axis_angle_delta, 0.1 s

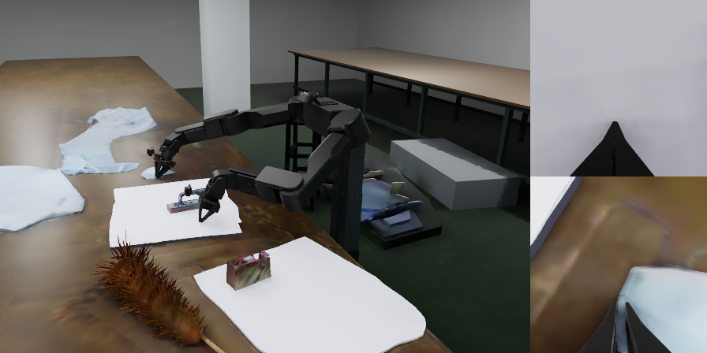R 769 -434 17, 50 23 -83, 41 -91 0, 8. L 678 129 25, 43 -6 -90, -12 -99 0, 0. Base. Camera 982 1737 787, -31 -89 -34, -95 33 0

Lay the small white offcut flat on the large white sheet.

right position: -0.3 -0.5 -0.3; rotation: -0.20 0.64 -0.74 0.8; gripper: 0.0
left position: -0.6 0.3 -1.3; rotation: 0.26 0.95 0.20 1.7
